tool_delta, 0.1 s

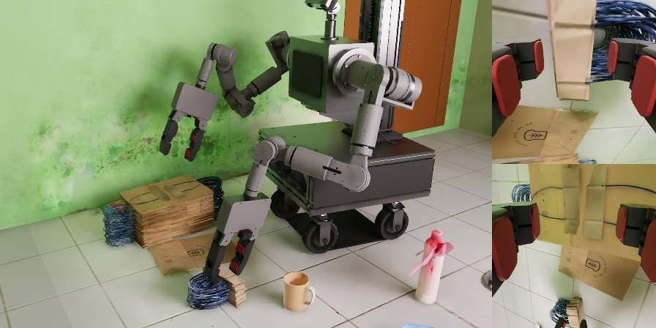R -286 667 1951, -34 92 -22, 76 40 51, 106. L -74 907 1437, -30 95 1, -74 -22 -64, 92. Camera 994, 0 34 94, 100 0 0

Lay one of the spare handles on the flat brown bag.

R500500500500500500499 L499500499500500500495
